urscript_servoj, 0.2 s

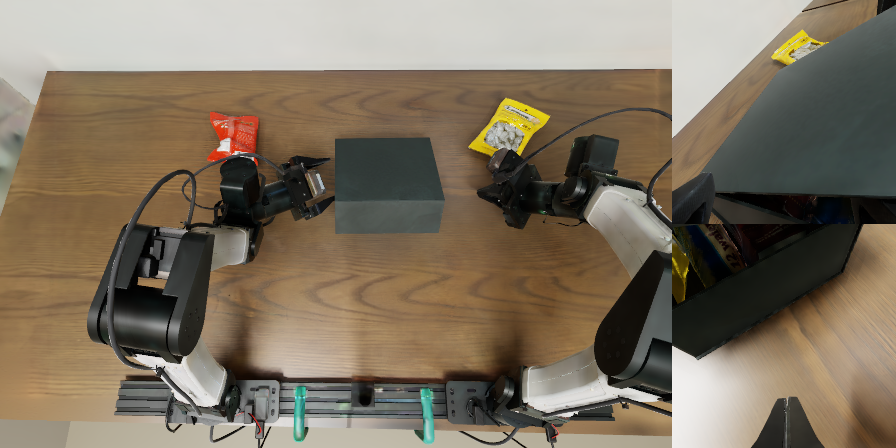R joints -15 102 62 -33 -43 -66, 378 -239 101, 39 59 -70, 84 -55 1, 0. L joints -8 109 41 50 53 34, 397 57 129, 45 -87 -20, -87 -38 -31, 65. Camera 68 35 794, 34 2 -94, 1 -100 -2
servoj([-0.2697, 1.7765, 1.0852, -0.5791, -0.7564, -1.1495]) # right
rq_move(255) # right
servoj([-0.1455, 1.9092, 0.7176, 0.8703, 0.9270, 0.5978]) # left
rq_move(70) # left

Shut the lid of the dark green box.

servoj([-0.1272, 1.8986, 0.6346, 0.9298, 0.9012, 0.6734]) # left
rq_move(67) # left
